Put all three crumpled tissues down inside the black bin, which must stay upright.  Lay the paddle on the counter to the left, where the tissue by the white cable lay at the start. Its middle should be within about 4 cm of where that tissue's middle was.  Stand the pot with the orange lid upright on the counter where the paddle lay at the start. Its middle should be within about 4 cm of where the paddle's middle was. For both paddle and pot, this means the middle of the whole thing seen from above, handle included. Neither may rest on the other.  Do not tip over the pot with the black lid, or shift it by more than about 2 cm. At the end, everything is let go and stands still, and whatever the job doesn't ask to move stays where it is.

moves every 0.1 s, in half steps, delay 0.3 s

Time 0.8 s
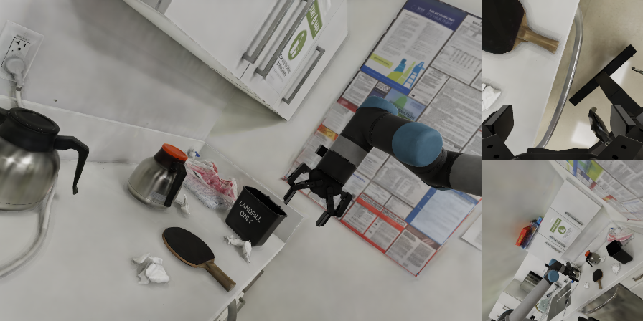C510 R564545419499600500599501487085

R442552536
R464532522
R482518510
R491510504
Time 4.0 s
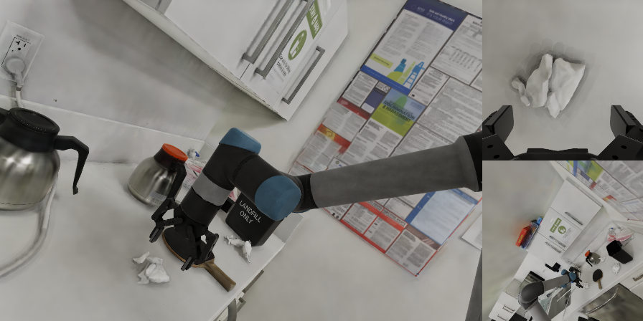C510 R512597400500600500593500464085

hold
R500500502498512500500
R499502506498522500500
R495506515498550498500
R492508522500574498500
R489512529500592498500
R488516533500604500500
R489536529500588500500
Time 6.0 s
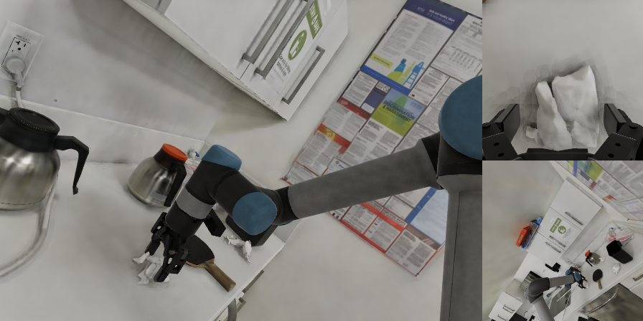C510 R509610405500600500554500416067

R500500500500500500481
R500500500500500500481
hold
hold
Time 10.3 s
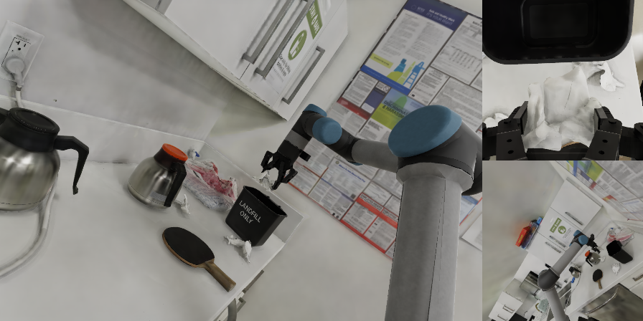C510 R563553510500600500577500436050

R529506551
R518506529
R509504515
R505504507
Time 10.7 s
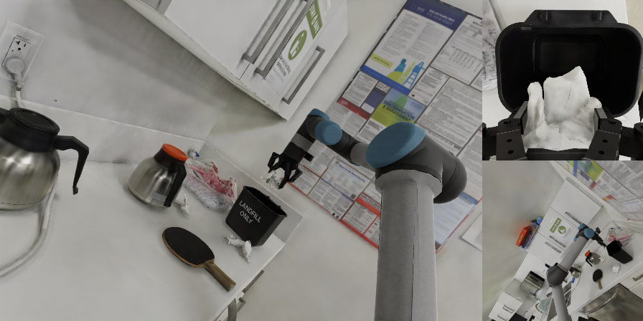C510 R571553526500600500579500439050

R503504504
R503504504
hold
hold
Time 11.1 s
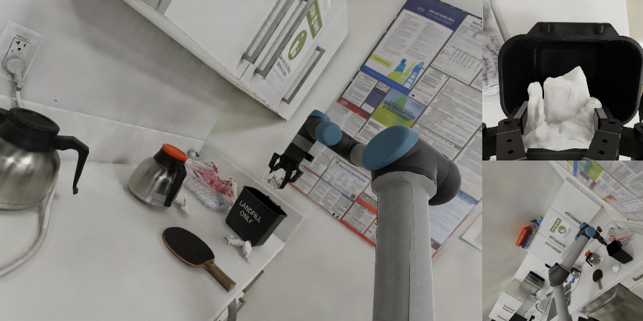C510 R572553528500600500580500440050

hold
hold
hold
R504514497
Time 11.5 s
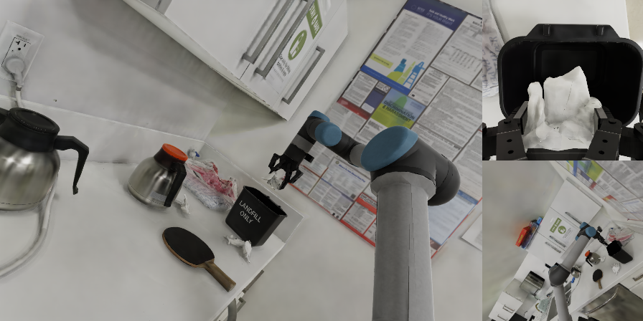C510 R573553529500600500580500440050

R505528497500504500490
R511562494500506500490
R515590493500508500490
R515614493500508500490
R511632494502506500490
R507644495
R505652495
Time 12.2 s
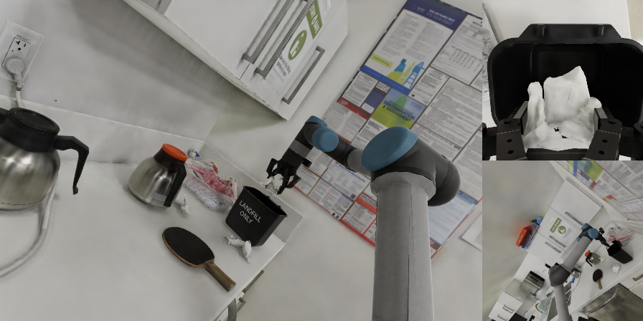C510 R574560529500600499579500438050

R503656495
R501656496
R501642496
R502628498
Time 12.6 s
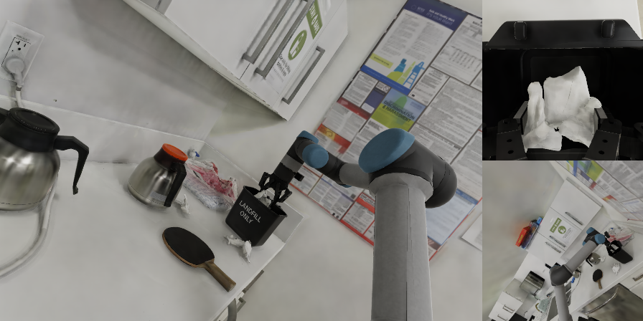C510 R575576528500600500578500437050

R502608498
R502592498
R501566496498502500535
R501544496498502500535
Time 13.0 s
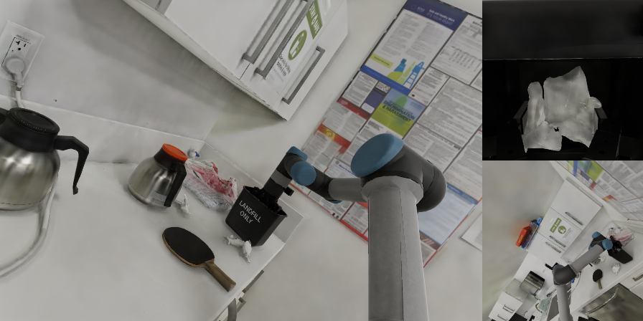C510 R575593528500600500578500437050

R501526496498502500535
R499514496500502500535
R500508498500502500529
R500506498500502500515
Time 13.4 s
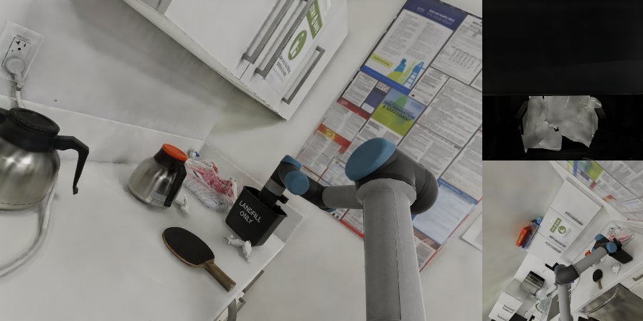C510 R575602528500600500578500437053

hold
hold
hold
hold
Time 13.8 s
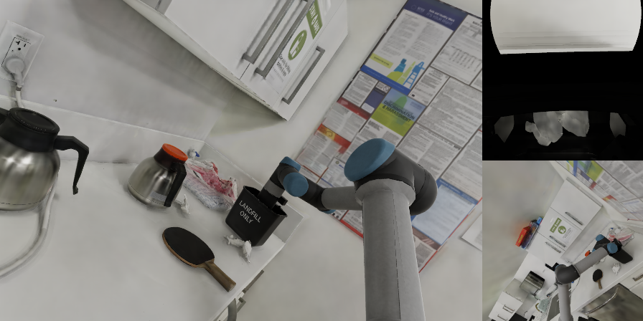C510 R575603528500600500577500436085

hold
hold
hold
hold
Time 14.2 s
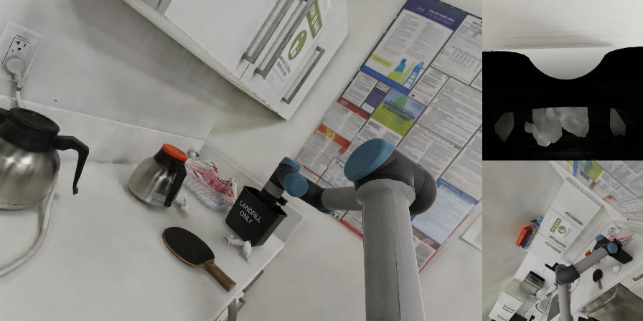C510 R575603528500600500577500436085

hold
hold
hold
hold
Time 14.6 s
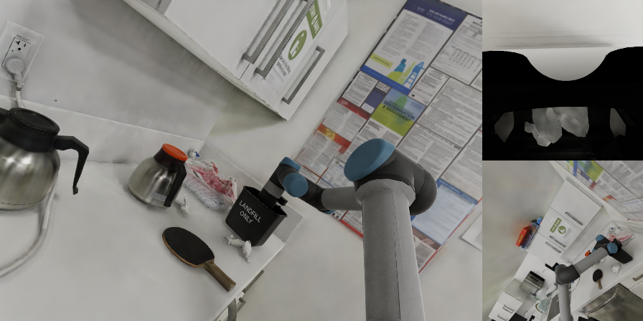C510 R575603528500600500577500436085

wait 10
R500480500
R500464500
R500422500
R500384500
R500342498
R500312498500498500500
R497306464500480500500
R494310430500460500500
